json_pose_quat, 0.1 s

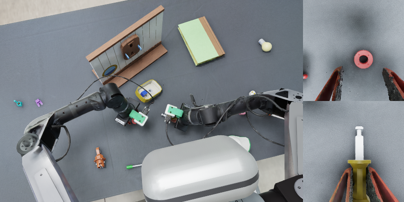R 331 -79 18, 26 40 -88, 83 -55 -1, 14. L 379 95 40, -17 -19 -97, -69 72 -2, 45. Camera 164 69 1029, 26 -7 -96, -25 -97 0
{"right": {"position": [0.331, -0.079, 0.018], "rotation": [0.119, -0.854, -0.458, -0.214], "gripper": 0.014}, "left": {"position": [0.379, 0.095, 0.040], "rotation": [0.117, 0.367, -0.921, 0.057], "gripper": 0.045}}

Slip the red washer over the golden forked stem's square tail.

{"right": {"position": [0.331, -0.080, 0.018], "rotation": [0.119, -0.855, -0.458, -0.214], "gripper": 0.000}, "left": {"position": [0.377, 0.095, 0.031], "rotation": [0.121, 0.370, -0.919, 0.056]}}
